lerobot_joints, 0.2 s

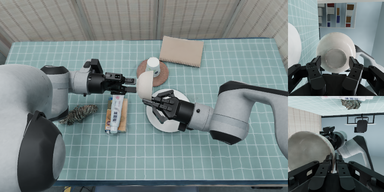R joints -45 26 49 -140 98 113 -27, 486 10 207, 26 97 0, -97 26 1, 5. L joints -12 33 22 -118 -90 76 15, 541 71 206, 0 -100 0, 0 0 100, 60. Camera 223 -6 860, 39 5 -92, 7 -100 -2
{"right_j1.pos": -45.3, "right_j2.pos": 26.1, "right_j3.pos": 48.9, "right_j4.pos": -140.2, "right_j5.pos": 98.4, "right_j6.pos": 113.4, "right_j7.pos": -27.1, "right_grip.pos": 6, "left_j1.pos": -11.5, "left_j2.pos": 32.8, "left_j3.pos": 22.1, "left_j4.pos": -118.0, "left_j5.pos": -89.6, "left_j6.pos": 76.3, "left_j7.pos": 14.6, "left_grip.pos": 71}

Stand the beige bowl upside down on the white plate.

{"right_j1.pos": -45.3, "right_j2.pos": 26.1, "right_j3.pos": 49.0, "right_j4.pos": -140.2, "right_j5.pos": 98.4, "right_j6.pos": 113.4, "right_j7.pos": -27.1, "right_grip.pos": 0, "left_j1.pos": -11.8, "left_j2.pos": 32.6, "left_j3.pos": 21.7, "left_j4.pos": -118.2, "left_j5.pos": -89.9, "left_j6.pos": 76.7, "left_j7.pos": 14.6, "left_grip.pos": 35}
